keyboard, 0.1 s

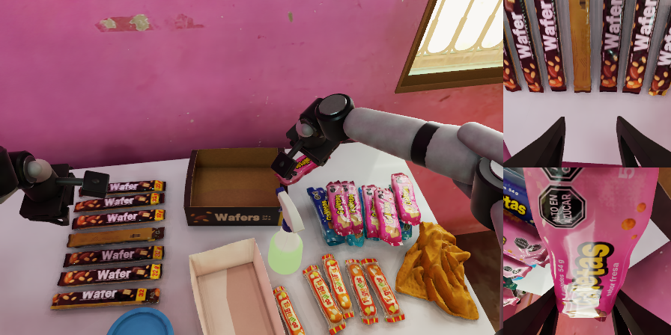R 150 642 572, 24 95 22, -67 0 74, 41. L -365 614 401, -1 100 9, 9 9 -99, 43. Camera 778, 0 77 64, 100 0 0

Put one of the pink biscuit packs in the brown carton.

R> a12 w1 e3 x5
